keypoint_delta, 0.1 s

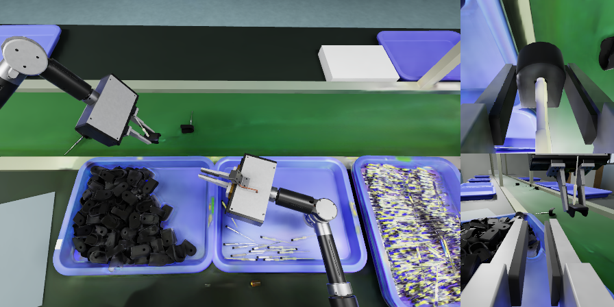R -55 487 199, -96 0 29, 29 0 96, 9. L -227 516 328, 48 88 -4, 10 -1 99, 26. Camera 630, 1 88 47, 100 -2 0

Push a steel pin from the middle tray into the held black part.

R500500500499500496501500504 L472519543504496486514496538
